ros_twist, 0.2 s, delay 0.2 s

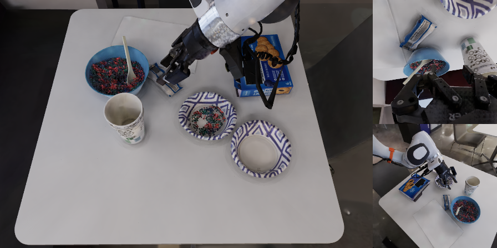R 648 -237 132, -4 -65 -76, 97 -22 14, 60. Camera 1069 -230 669, -45 5 -89, 12 99 0

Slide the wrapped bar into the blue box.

twist: {linear: {x: -0.035, y: 0.025, z: -0.033}, angular: {x: 0.26, y: 0.00, z: -0.68}}
gripper: {position: 0.060}
